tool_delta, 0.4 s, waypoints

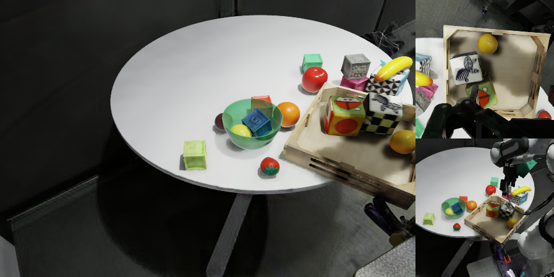R 401 280 486, 2 100 -9, -50 -7 -86, 88. Camera 561, -5 71 70, 100 8 0

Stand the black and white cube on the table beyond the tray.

R466413600509493480500
